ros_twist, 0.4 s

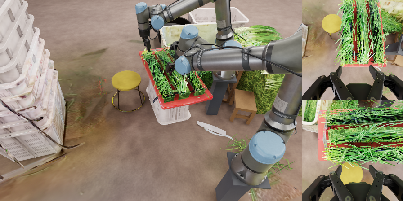R 568 -459 535, -13 -5 -99, -37 93 1, 88. L 350 -117 588, 9 -25 -96, -93 -38 1, 88. Camera 406 787 1291, 8 -69 -72, -99 -11 0

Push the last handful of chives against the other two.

right_twist: {linear: {x: -0.029, y: 0.226, z: -0.095}, angular: {x: -0.04, y: 0.12, z: 0.00}}
right_gripper: {position: 0.088}
left_twist: {linear: {x: -0.139, y: 0.222, z: 0.056}, angular: {x: -0.25, y: -0.11, z: 0.01}}
left_gripper: {position: 0.088}
